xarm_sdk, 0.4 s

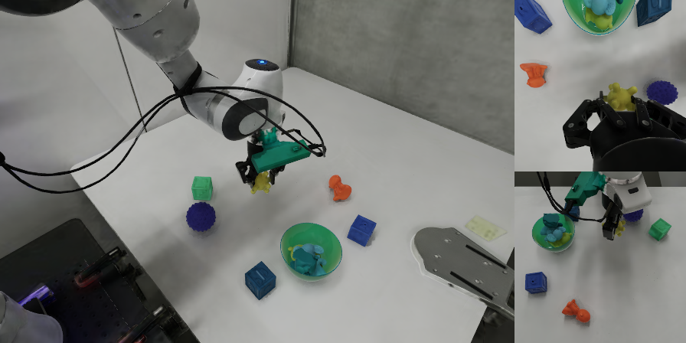R 603 0 131, 1 0 -100, -93 36 -1, 55. Camera 177 -398 722, 52 51 -68, 70 -72 0
arm.set_servo_cartesian([603.0, 0.2, 130.5, -179.2, 0.2, -111.4])
arm.set_gripper_position(533)

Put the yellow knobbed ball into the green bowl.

arm.set_servo_cartesian([589.1, -136.3, 153.8, -180.0, -0.3, -119.3])
arm.set_gripper_position(149)
